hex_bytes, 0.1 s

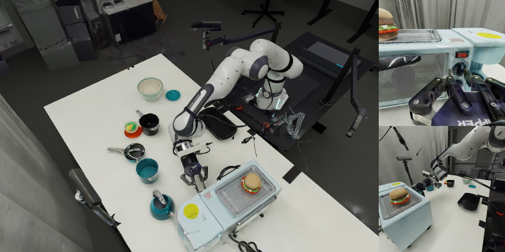R 53 1070 485, 38 23 -90, -92 -2 -39, 30. Camera 1219, 0 79 62, 100 0 0

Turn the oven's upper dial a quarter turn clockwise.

800800800800800800A88
